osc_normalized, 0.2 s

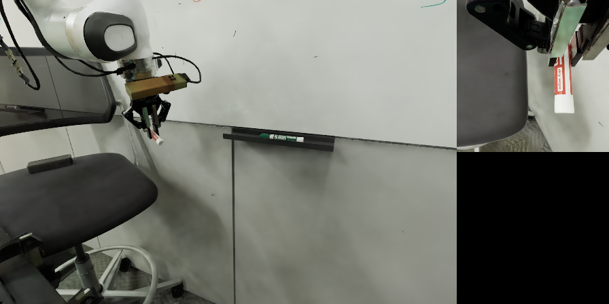R 545 179 117, 19 16 -97, 95 -29 14, 18. Camera 157 -378 302, 75 55 -36, 58 -81 -2

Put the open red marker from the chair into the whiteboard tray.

[0.190, -0.239, 0.067, -0.032, -0.098, 0.118, 1.00]
